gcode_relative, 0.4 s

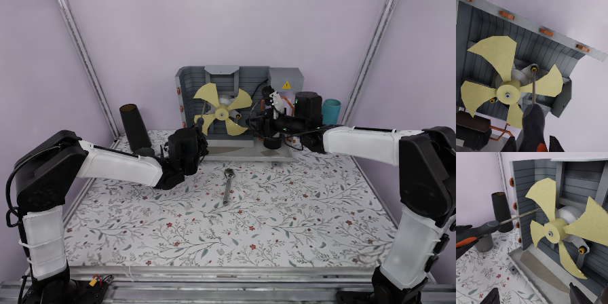R 455 -97 281, 61 77 -18, 78 -62 -2, 60. L 438 98 244, 100 2 -2, 1 36 93, 29. Camera -176 -38 661, 77 4 -64, 4 -100 -1

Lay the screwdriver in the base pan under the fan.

T1 G91 G1 X0.0 Y0.0 Z0.0 A0.0 B0.0 C0.0 S60.0
T2 G91 G1 X-11.0 Y1.8 Z-0.2 A0.2 B0.1 C0.5 S0.0
